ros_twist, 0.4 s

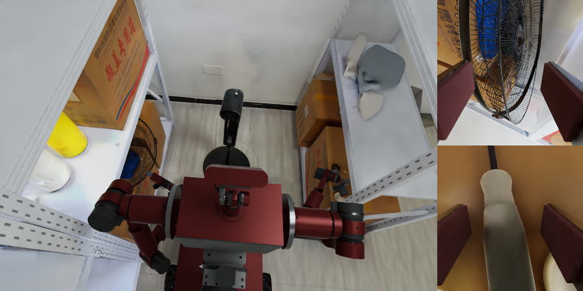R 372 -715 615, 15 -54 -83, -96 -28 0, 54. L 297 430 746, 48 82 -33, -2 38 92, 52. Camera -175 37 2082, 46 2 -89, 8 -100 2

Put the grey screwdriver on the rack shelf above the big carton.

right_twist: {linear: {x: 0.001, y: -0.006, z: -0.007}, angular: {x: 0.00, y: 0.00, z: 0.00}}
right_gripper: {position: 0.014}
left_twist: {linear: {x: 0.000, y: 0.000, z: 0.000}, angular: {x: 0.00, y: 0.00, z: 0.00}}
left_gripper: {position: 0.052}
